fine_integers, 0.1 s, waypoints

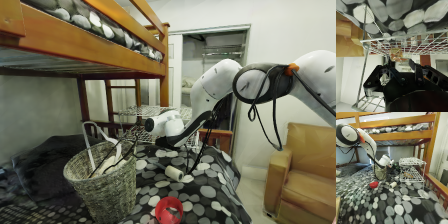R 786 14 225, 43 -80 -42, 88 47 1, 67. Camera 67 517 556, 85 -49 -20, -51 -86 0
78579,1406,22509,10701,17682,-6690,6681

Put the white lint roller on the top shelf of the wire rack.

75978,3382,23844,10754,17624,-6907,6600
